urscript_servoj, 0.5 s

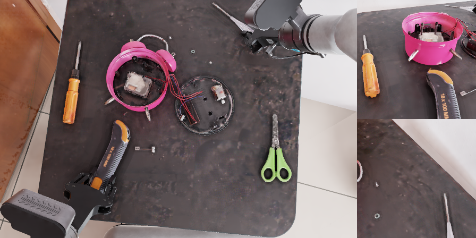R joints 49 111 -105 -27 -110 -39 122, 485 -119 20, 38 36 -85, 76 -65 6, 13. L joints 29 -97 148 92 80 -14 -103, 196 166 18, 65 -28 -71, -39 -92 1, 30. Camera 144 11 840, 20 1 -98, 0 -100 -1
servoj([0.8603, 1.9364, -1.8342, -0.4666, -1.9140, -0.6835, 2.1233]) # right
rq_move(203) # right
servoj([0.5067, -1.6897, 2.5915, 1.6035, 1.4030, -0.2507, -1.7923]) # left
rq_move(139) # left

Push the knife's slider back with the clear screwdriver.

servoj([0.8599, 1.9365, -1.8375, -0.4651, -1.9129, -0.6999, 2.1204]) # right
rq_move(255) # right
servoj([0.5076, -1.6906, 2.5903, 1.6029, 1.4048, -0.2513, -1.7948]) # left
rq_move(255) # left
